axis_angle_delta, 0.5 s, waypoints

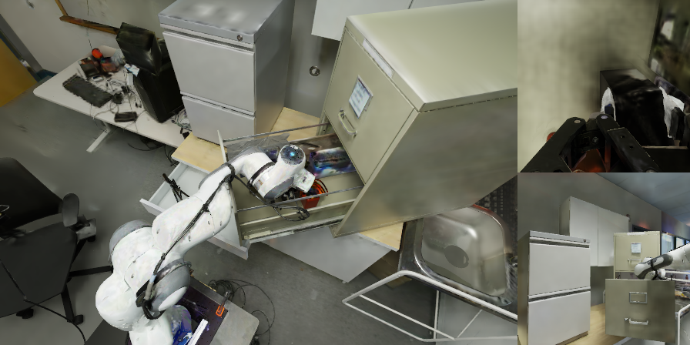R 632 -171 203, 25 7 -97, 70 68 23, 42. Camera 102 -346 1116, 49 28 -82, 50 -87 0

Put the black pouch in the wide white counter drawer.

position: -1.9 1.3 2.0; rotation: 0.90 0.23 -0.37 1.5; gripper: 0.2
